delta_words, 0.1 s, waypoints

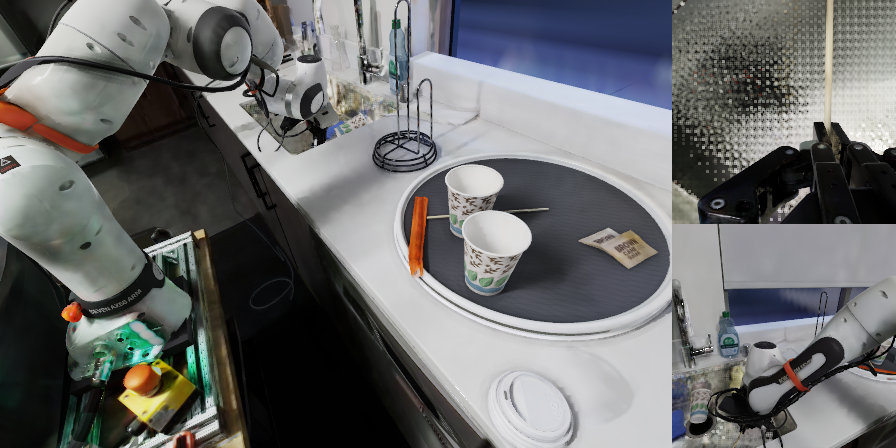R -152 597 1029, -10 97 20, 24 -17 96, 4. Camera 676, -11 67 73, 99 16 0

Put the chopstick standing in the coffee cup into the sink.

R right 4 down 26 away 15 ccw 1 tipright 1 close 4
